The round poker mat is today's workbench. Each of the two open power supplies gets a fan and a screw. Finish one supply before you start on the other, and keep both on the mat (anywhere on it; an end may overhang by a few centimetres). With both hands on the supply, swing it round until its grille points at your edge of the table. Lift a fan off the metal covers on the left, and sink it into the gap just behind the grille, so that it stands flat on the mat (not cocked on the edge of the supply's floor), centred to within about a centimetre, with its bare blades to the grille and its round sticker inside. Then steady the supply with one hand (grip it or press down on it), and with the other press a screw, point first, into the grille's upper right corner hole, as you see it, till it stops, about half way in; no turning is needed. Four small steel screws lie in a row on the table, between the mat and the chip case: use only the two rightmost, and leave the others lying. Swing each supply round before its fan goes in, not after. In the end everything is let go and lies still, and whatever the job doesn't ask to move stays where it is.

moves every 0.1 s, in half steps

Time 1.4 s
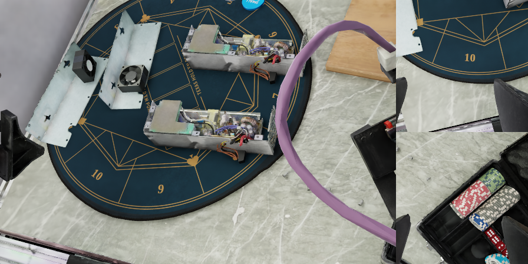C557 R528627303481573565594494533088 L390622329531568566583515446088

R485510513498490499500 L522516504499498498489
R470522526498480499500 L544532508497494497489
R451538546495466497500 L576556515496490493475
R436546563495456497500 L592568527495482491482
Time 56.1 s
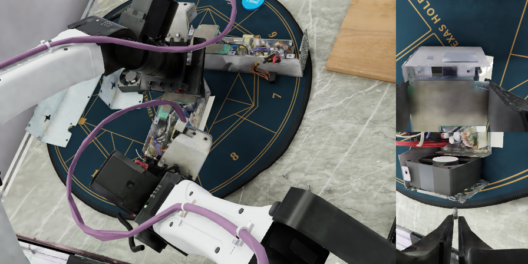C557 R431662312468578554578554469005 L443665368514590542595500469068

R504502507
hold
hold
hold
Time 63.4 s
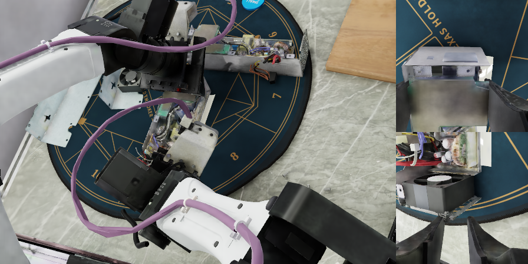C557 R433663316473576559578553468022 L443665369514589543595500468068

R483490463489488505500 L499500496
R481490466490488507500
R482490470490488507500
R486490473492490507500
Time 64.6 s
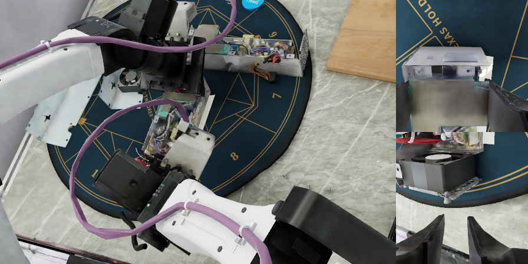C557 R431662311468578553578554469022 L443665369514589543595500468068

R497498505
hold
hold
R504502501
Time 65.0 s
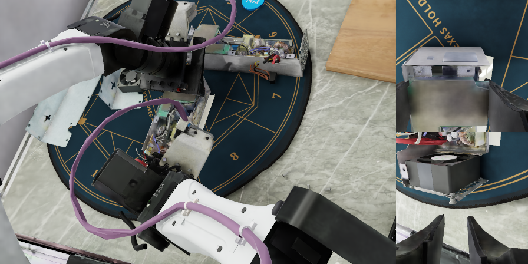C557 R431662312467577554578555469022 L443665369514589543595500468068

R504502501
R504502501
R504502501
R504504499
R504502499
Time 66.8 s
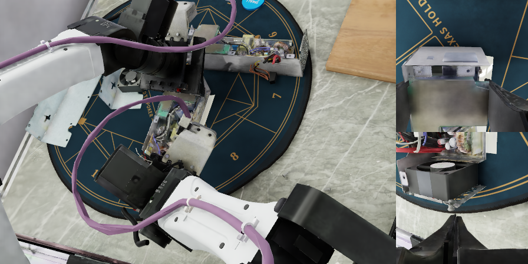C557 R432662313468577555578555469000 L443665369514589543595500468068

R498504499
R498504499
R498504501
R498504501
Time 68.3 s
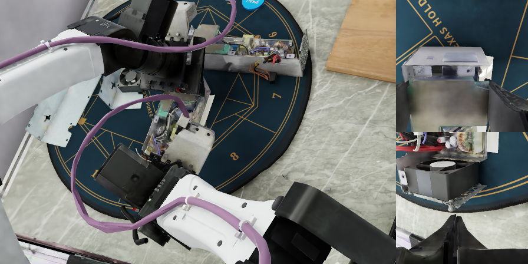C557 R432662313467578554578554469000 L443665368514589543595500469068

R503500510
R503500510
R501500510
R499498511
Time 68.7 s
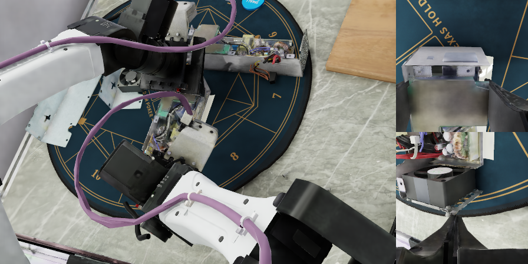C557 R433662315468578554578554468000 L443665368514589543595500469068

R499498511
R500496513
R499496511
R498496509
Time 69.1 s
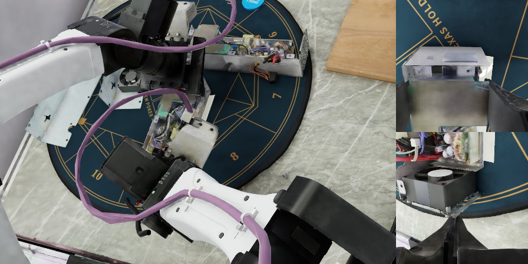C557 R433662315468578553578554469000 L443665368514589543595500469068

R498496509
R498496509
R498496509
R498496509
R498496509
R498496509
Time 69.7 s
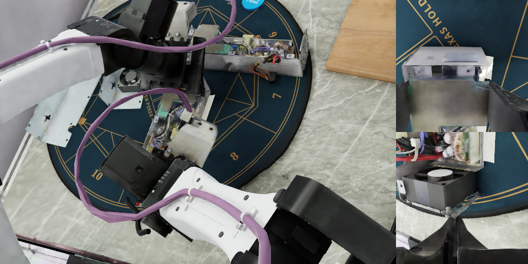C557 R433663315467579552579553469000 L443665368514589543595500469068

R498496509
R498496509
R498496507
R498496507
R500496506
R492494488 L499500496
R486494469 L498500492
R493490444506500500514 L495500485
R501486420510498499506 L491500478
R548476418518486497508 L489500472
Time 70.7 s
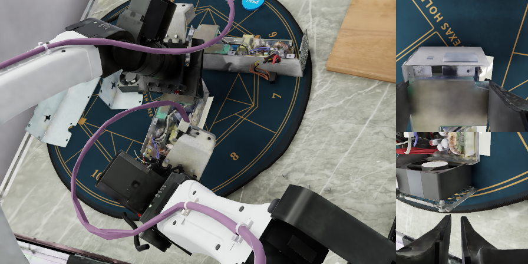C557 R433664310469578554580552471007 L442665367514589543595500469068

R594458432525480494500 L491500471
R621450472536474493512 L496500480
R622452503543468491509 L502500487
R605472531547462488516 L506502492502504499520
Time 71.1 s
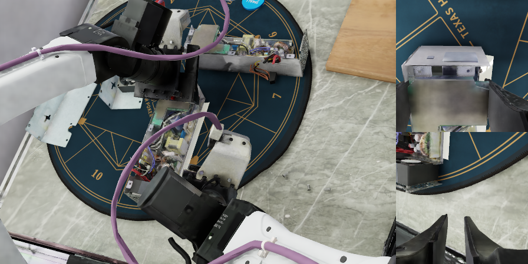C557 R451658307466570563583553486017 L440665364513590542595500470068

R592492541545458484511 L506502494504504499520
R571500549545452482517 L507502496504504499518
R555498557545448484511 L512504505505504496500
R546492561548444486517 L516494510505502496500
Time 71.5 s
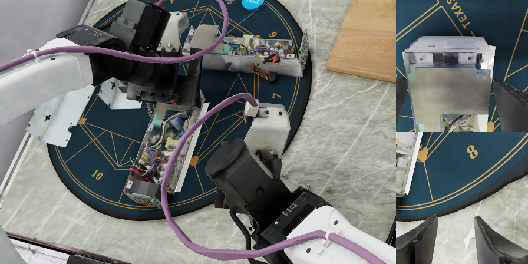C557 R467659319465560572589545506037 L439664362512590541595501469087

R540492563548442487511 L514480512505502496500
R538500562548440486518 L512458513505502496500
R534508559545440484511 L512436513505502496500
R534504557547440484518 L522416533510504493475
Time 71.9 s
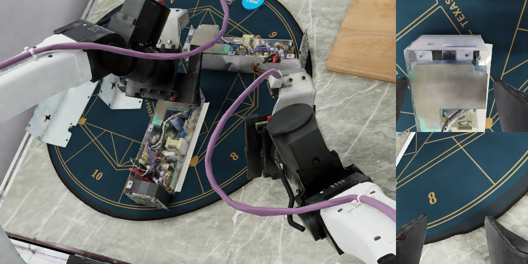C557 R480661333458549577590534527057 L440661363512590541595501469084

R529498556548438486511 L531408547516506491475
R528492558550438487518 L538432564520510490460
R524488564552438486511 L542462571522512491467
R519480576553438488515 L537506568519512492460
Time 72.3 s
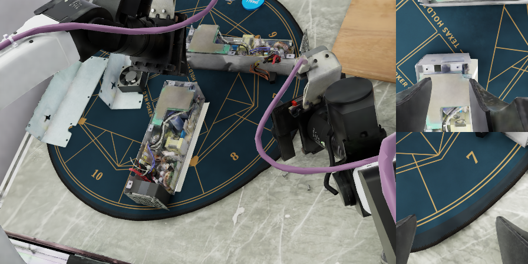C557 R492665346449540576586520548077 L444649369518585549594500465033

R516478581551440489508 L538536570517512493472
R507482579542444494509 L536548564515510493473
R501488573534450496500 L534546559513508494484
R489494560521456500500 L527534546510506493495
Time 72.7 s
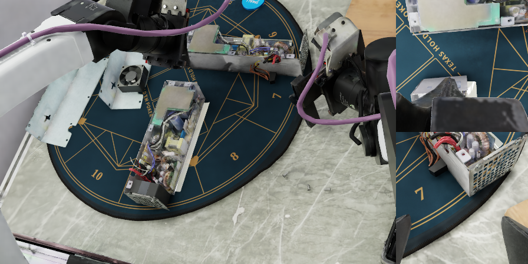C557 R501665363439528574578505563087 L448652375521582553592502461000

R482498549513462500500 L519528534506504494500
R476500539505466503500 L514524527505502494500
R477508528499470502500 L511526522
R475516514493474504500 L510528518
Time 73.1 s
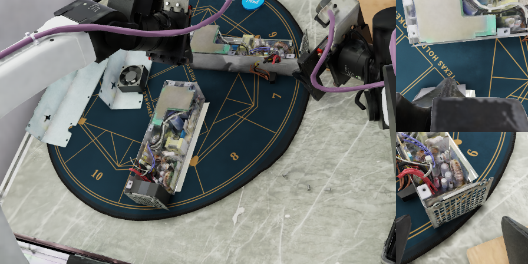C557 R502663375433523570572498569087 L449652377523580556592502460000

R478522503491478505500 L507530517
R475520487489480505500 L506528513
R470514478489482505500 L500520508
R469510472491484505500 L501508504
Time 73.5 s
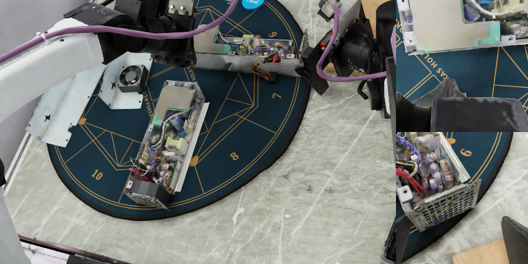C557 R503665378431523569570499571087 L450656379523580555592501460000

R469506474491484505500 L502498501
R469506474493484504500 L502494501
R469506474493484504500 L502496499
R474504476493486504500 L499496498
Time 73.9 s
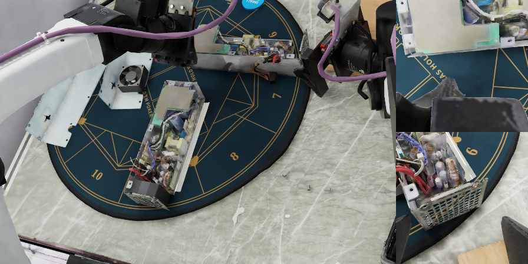C557 R502665377429523566568501573087 L450656379524580555592501460000

R482502482494490502500
R486500488496494501500
R489498493
R493496496
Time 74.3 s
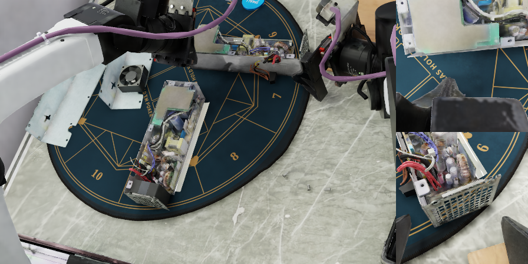C557 R501666375427525563566504575087 L450656379524580555592501460000

R494494500
R498494499
R500494500
R502494501
R502494501
R502494501
R502494501
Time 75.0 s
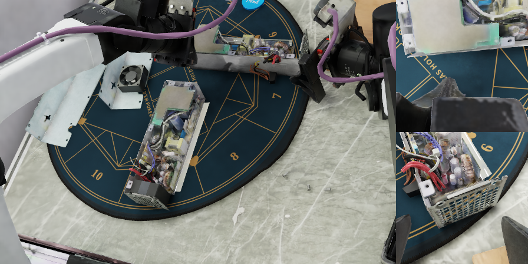C557 R500667374426525563565504576087 L450656379524580555592501460000

R503492503
R503490503
R501490504
R501490516504496499500 L501506502
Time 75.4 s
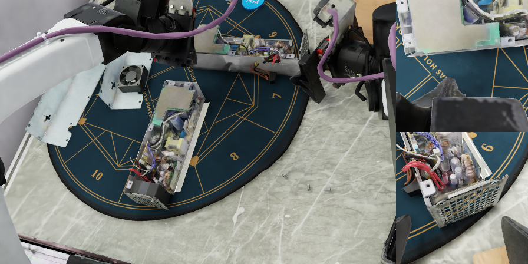C557 R500667374426525563565504576087 L450656379524580555592501460000

R499492525502488499500 L502514506
R497498530502480499500 L503524510
R495510525500474500500 L504536513
R490540507492468500500 L505548517
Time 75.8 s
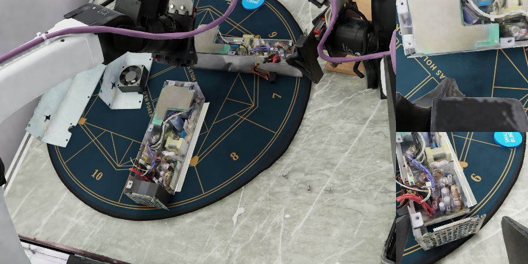C557 R498658380422521559559496580087 L450656380524579556592501460000

R486566494484466501500 L504556520
R486568489482470501500 L503556518
R488558489484470503500 L503550518
R488552489484472503500 L505540517
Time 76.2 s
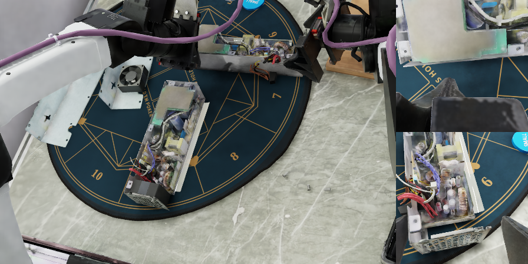C557 R496661381415522547548497588087 L450661381523580555592501460000

R487548491486470502500 L506538519
R490550488484476503500 L505534517
R490552486484476503500 L505536517
R492552488486478502500 L507534517
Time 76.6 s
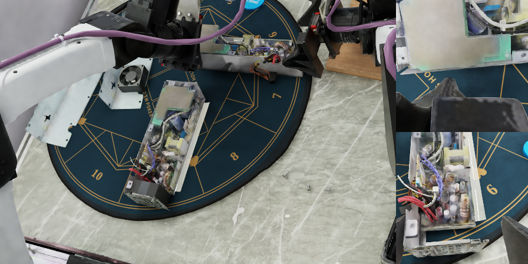C557 R494661382410523538538497592087 L450664382523580555592501460000

R492552488487480504500 L508530519
R496550487487486504500 L507526517
R500550485486490502500 L507518515
R500546485487494504468 L507514515
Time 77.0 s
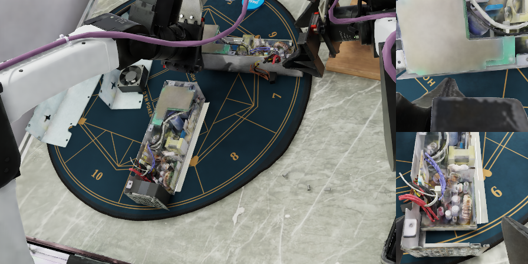C557 R494662382409524533533497594083 L450666382523581555592501460000

R500544487487494504468 L507512515
R501542489489496503477 L507512515
R502542493490498503488 L506512513
R502540493490500501488 L505506509
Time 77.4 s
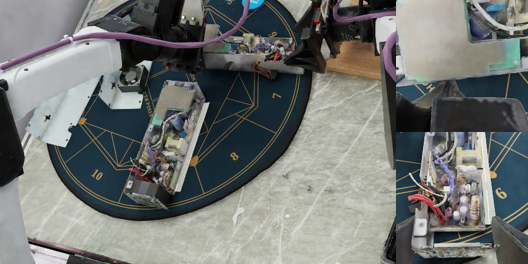C557 R493662382407522530530499595068 L451668383523581555592501460000

R502540493489502499488 L506498506
R503540495489502497490 L506490506
R503538495489504497490 L504488505
R502538493488504495490 L503492503
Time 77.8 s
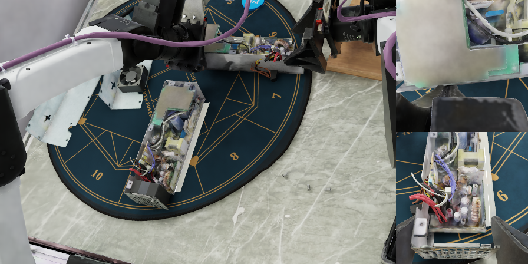C557 R493662381406519528528499596067 L451668384524580555592501460000

R502538493488506495490
R502538493488506495490
R502538493488506495490
R502538493488506495490
R502538493488506495490
R502536493488506495490
R502538493488506495490
R502536493488506495490
R502538493488506495490
R502538493488506495490
R501502496489502499490 L501500504
R501468498490498503490 L505500509
R500470492492504502490 L504500513498504501500
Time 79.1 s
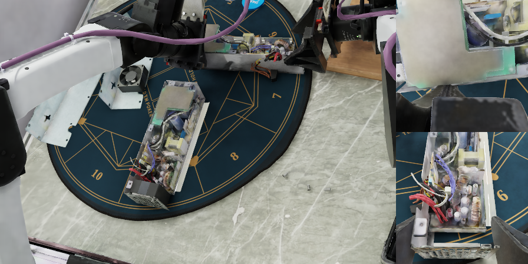C557 R493662382406520527528500596067 L452667385524580555591501460000

R497472484492510502490 L505506515498506501500
R496472474494522502490 L506508521500512500500
R494470466494530502490 L506506525502516499500
R490470459494538502490 L506506527504522499500
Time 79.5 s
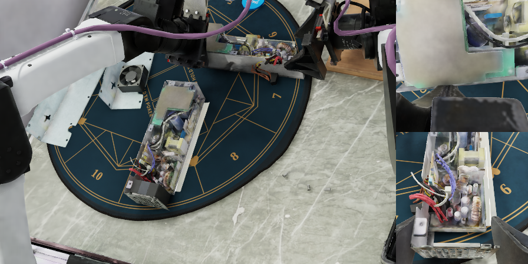C557 R494662378409521536537499593067 L453667385527582551589500454000

R483470457495542504490 L505504530504524499500
R478470454495544506490 L505504530506526498500
R476468455495546506490 L507504529506528498500
R472468454496546507490 L510504526506530498500
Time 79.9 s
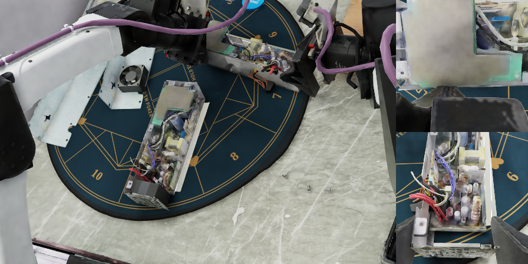C557 R493662373416521550550499586067 L453667387532582547583500444000

R500500500500500500490 L500500500500500500500
R500500500500500500490 L500500500500500500500
R505500524499484502490 L498502494
R499502504498492501490 L497502497
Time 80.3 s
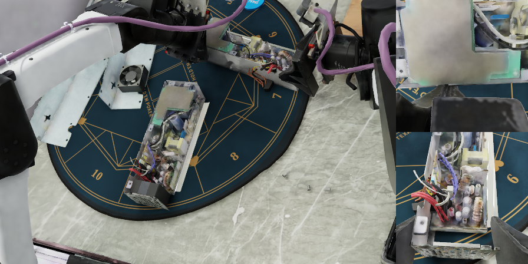C557 R492662373415520549550499586066 L453667388534582547581500441000

R503502497 L497502497
R503502497 L497502497
R504502499 L497502497
R503502497 L497502497
R503502497 L497502497
R504490499494508500490 L499502498502492499500
R504478501490514503490 L501504502505488496500
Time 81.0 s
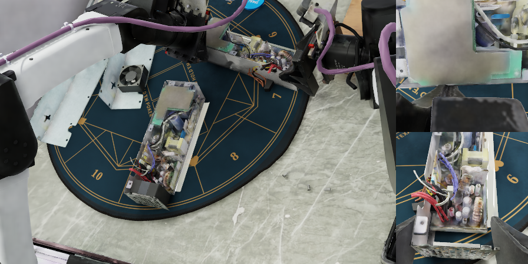C557 R492662373415520549550499586066 L452668388533582547582500442000

R503478495490520503490 L503502503505492496500
R502478491490526503490 L506494506505496496500
R500478487492530502490 L513484509507504496500
R500478485493532504490 L514484511505508496500
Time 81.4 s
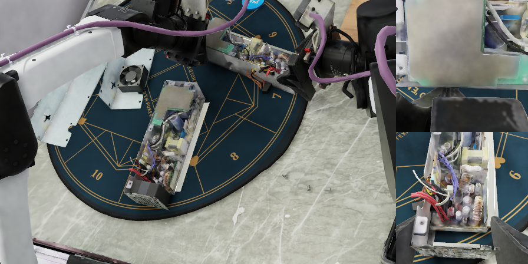C557 R491662371419522554555500583066 L452669388532582548583500444000

R500478485495534506490 L514484511505512496500
R499478484495536506490 L514484512505516496500
R497476482495536506490 L517484514505520496500
R497476482495538506490 L519486513503522497500
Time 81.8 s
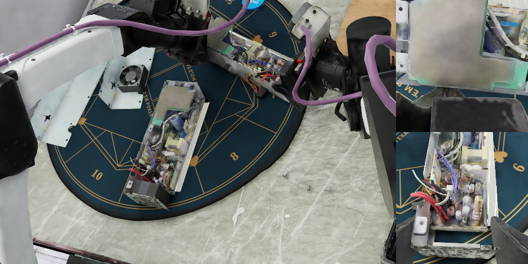C557 R489663368425522563564500577066 L453668388534581547580501440000

R496476480497540505490 L518490511503524497500
R496476478497542505490 L516498510501524498500
R494476475498544507490 L517504507499526498500
R494476475500546506490 L517506507499528498500
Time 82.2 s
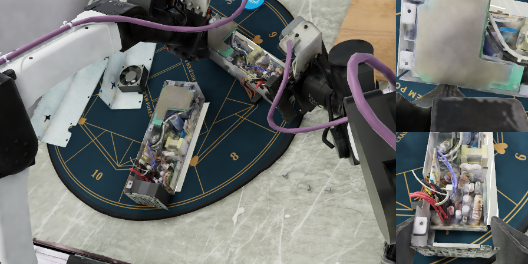C557 R487663363436524573575500566066 L454666389539580545575501434000

R491476471500548506490 L521506506499530498500
R491476469500550506490 L522508504499530496500
R488474468502552508490 L523508501499532496500
R488474466502552508490 L527508498499534496500
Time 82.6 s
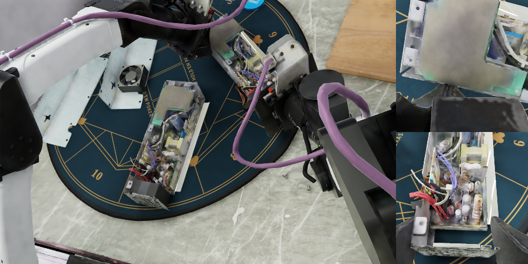C557 R483663358451525584586500551066 L455666390543580541567501426000

R487474462504556507490 L530508495499538498500
R486474460504558507490 L535508491499540496500
R485474458504560507490 L536506487499542496500
R500500500500500500490 L500500500500500500500
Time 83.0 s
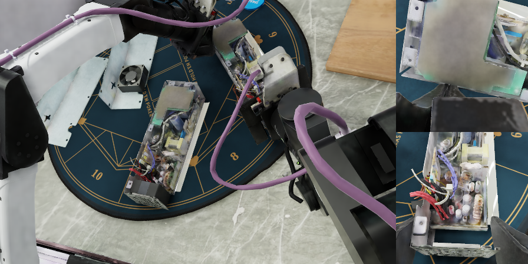C557 R479663354463525589592499539066 L457666390548581535557502418000

R500500500 L500500500500500500500
R512498511499482502490
R504498505501488502490 L502496501
R498498501500492500490 L504494501
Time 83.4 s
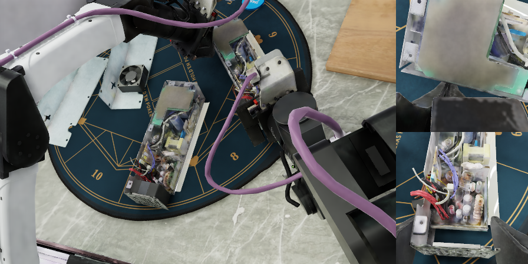C557 R480663355461525589591499540066 L456667390547581535558502418000

L504494501
L502494501
L504496499
L504494501
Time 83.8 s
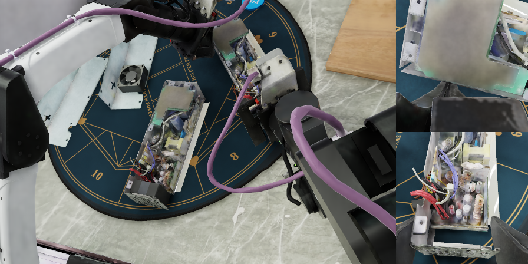C557 R480663355460525588591499541066 L456667390547581535558502418000

R496498501 L502496501
R496498499 L502496501
R496498499 L502496499
R496498499 L502496501
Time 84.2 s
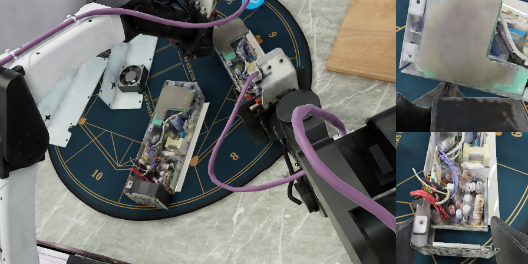C557 R481663355460525588591499542066 L456667390547581535558502418000

R496498499 L502496499
R496498499 L502496499
R496498499 L502496499
L502496499
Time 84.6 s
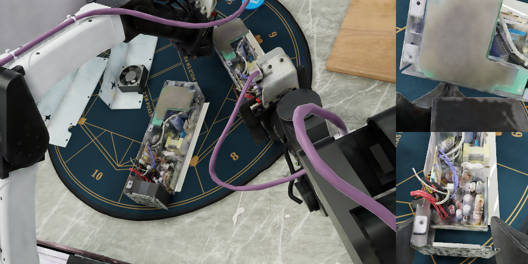C557 R481663355459525588591499542066 L456667390547581535558502418000

L502496499
hold
R500486500504510505490 L506496500499504496500
R501476498507520508490 L511498501498508492500
R498476492507528508490 L514498498498512494500
R493476485507536508490 L515498500499514496500
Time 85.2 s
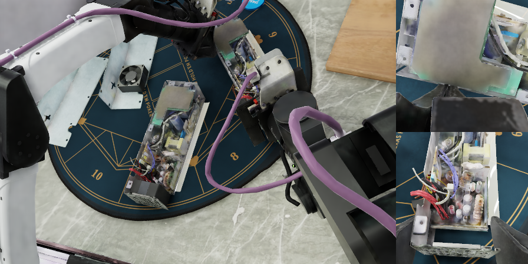C557 R479663355462525589592499540066 L457667389549580534556500417000

R494476479507540508490 L516498497499516498500
R496476474507540508490 L518500497501520498500
R500476473507540508490 L523506493501522498500
R501476470507540508490 L524510491499524498500
